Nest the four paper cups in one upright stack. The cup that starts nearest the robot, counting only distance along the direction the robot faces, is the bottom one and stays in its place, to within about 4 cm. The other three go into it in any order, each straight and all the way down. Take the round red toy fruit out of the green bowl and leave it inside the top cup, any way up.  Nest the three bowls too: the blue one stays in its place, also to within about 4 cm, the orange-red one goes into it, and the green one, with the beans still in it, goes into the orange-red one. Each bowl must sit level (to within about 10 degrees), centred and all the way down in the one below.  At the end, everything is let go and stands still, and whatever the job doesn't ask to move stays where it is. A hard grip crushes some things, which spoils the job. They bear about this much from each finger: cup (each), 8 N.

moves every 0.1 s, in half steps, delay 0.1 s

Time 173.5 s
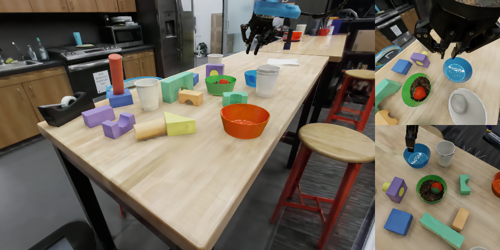C529 R560534451487597521401485504029e587431327

R450520612511512498500
R449520613511510498500
R449520613511510498500
R447520612511510498500
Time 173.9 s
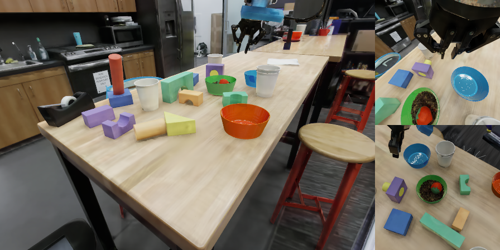C529 R554534464488595528401485507029e582437335

R447522615511512498500
R447524612511512498500
R450524606511510498500
R460524587509508498500
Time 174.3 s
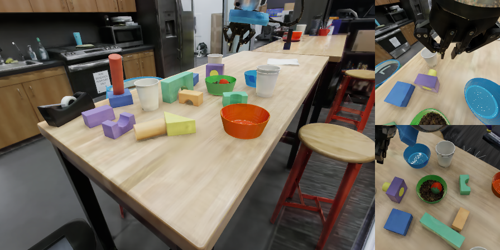C529 R548535477490593535402485510029e577444342

R466522576507508499500
R472520568506508497500
R477516561504508499500
R482518554504506499500
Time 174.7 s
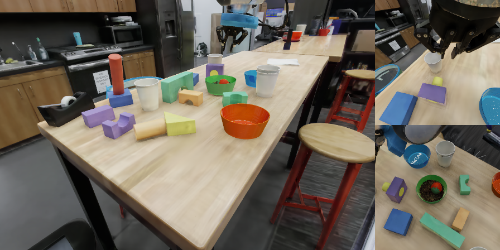C529 R544535486491592539402485512029e573451347

R485518546501506499500
R488520540501506499500
R488520538
R488520535
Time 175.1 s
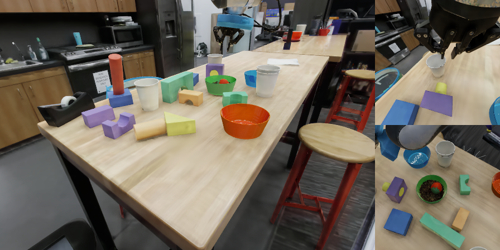C529 R541535491491591542402485513029e572455350

R490520533500504500500
R493520528
R495520521
R496520517
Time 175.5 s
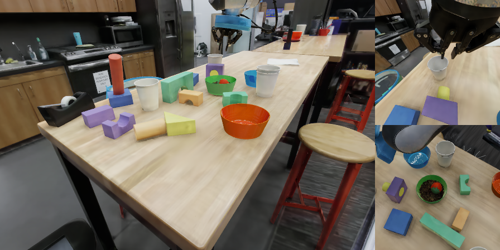C529 R540535494492590543402485513029e571457352

R497520511
R498520510
R497518508
R497512505
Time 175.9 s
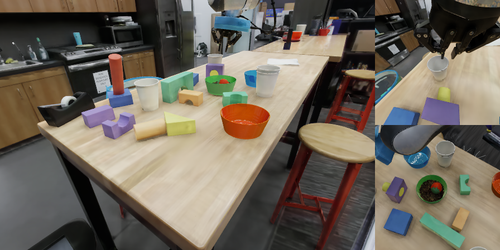C529 R540537495492590543402485514029e571459353

R496504504
R496498501
R499496499
R500496497
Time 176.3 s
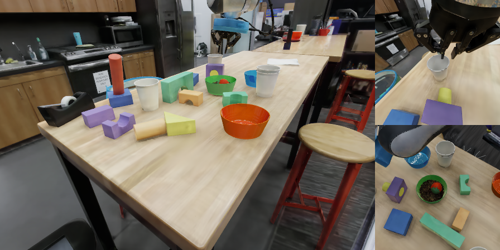C529 R540538496493590542402485515029e571461354

R502498496
R500500494
R500500494
R500500494
R502500496
R502500496
R502500496
R503510495
R504520496
R504526496
R504526499
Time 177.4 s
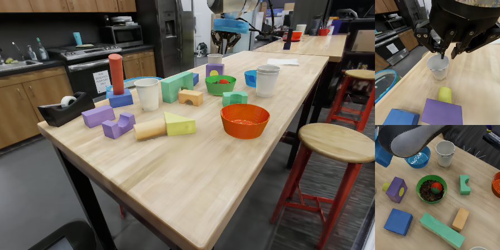C529 R540539495492591541402485515029e571461354

R503524503
R503524506
R502524509
R502524509
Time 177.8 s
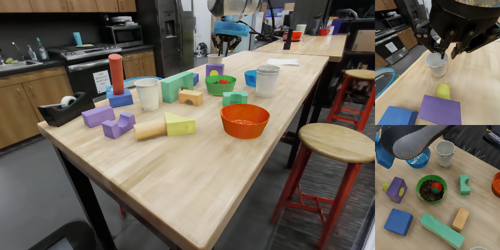C529 R541542494493591540402485516029e571461355

R501518510
R501512510
R499508511
R498504510
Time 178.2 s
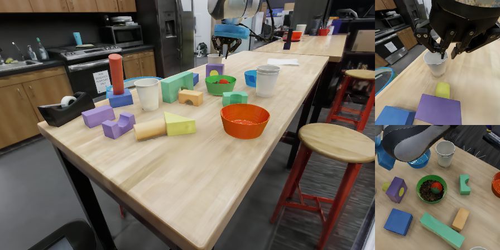C529 R541544494493591540402485516029e571462355

R498504510
R498504510
R500506508
R500506506
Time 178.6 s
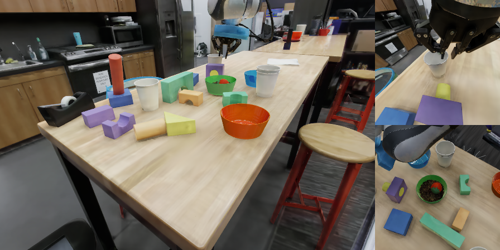C529 R541544495492591541402485516029e571462355

R500504503
R501500501
hold
hold
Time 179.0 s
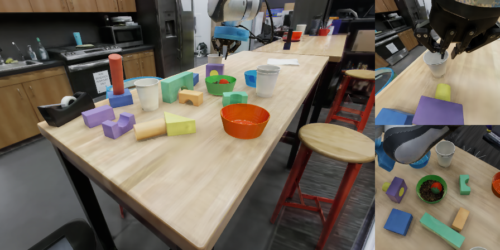C529 R541545496492590542402485515029e570463355

hold
hold
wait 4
R499498499499500499474
R499498499499500499474
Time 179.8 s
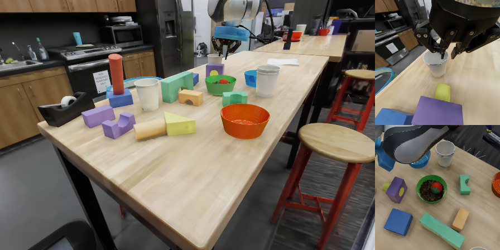C529 R541545496492590542402485515027e571463355

R499498499499500499477
R499498499499500499487
hold
hold
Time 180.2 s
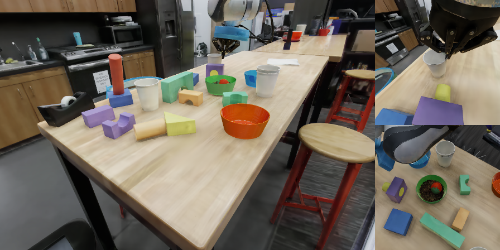C529 R541545496492590542402485515003e571463355

hold
hold
hold
hold
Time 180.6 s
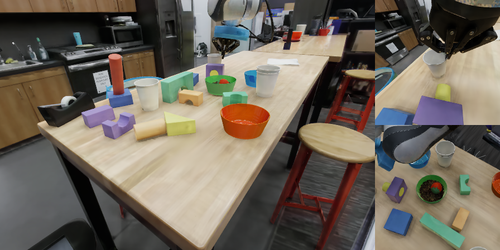C529 R541545496492591542402485515003e571463355

hold
hold
R504474499
R506446495
R521420460
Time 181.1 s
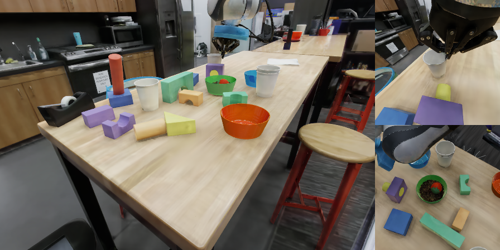C529 R541544496492591542402485514003e571462355

R532404425
R547406388
R556414359
R555434354
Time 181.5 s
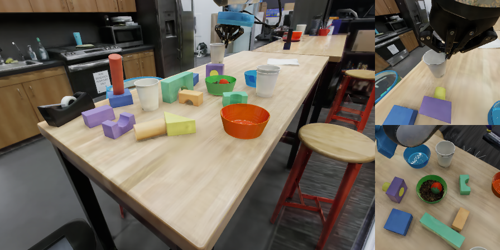C529 R544531490494590543402486514003e573453348

R550450358
R543462368
R530480398
R528484402
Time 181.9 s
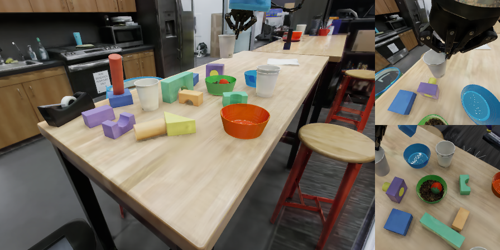C529 R551521474494591541402487514003e578438335

R529484404
R534480400504504504497
R526482418504502504497
R526482412504502504498
